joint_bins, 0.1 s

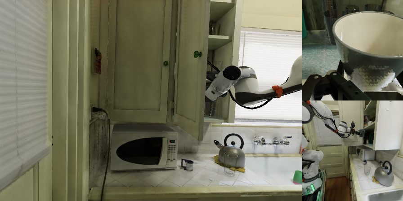R joints 75 -27 -46 -123 -94 118 -87, 630 64 526, 83 -44 -34, -47 -88 1, 79. Camera -161 807 545, 92 -39 -6, -39 -92 4

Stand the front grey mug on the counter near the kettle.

128 132 122 121 121 130 141 112
